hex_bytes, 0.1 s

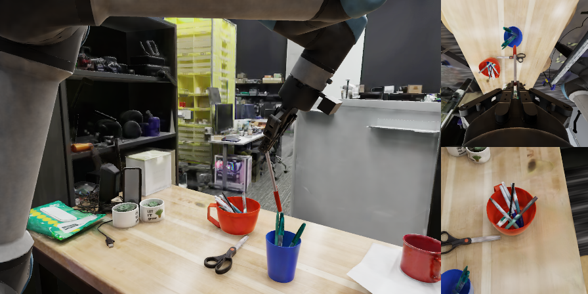R 105 113 632, -43 87 25, -49 1 -87, 7. Camera 426, 0 19 98, 100 -2 0

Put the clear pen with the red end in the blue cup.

84E80E83280378C80DFF4
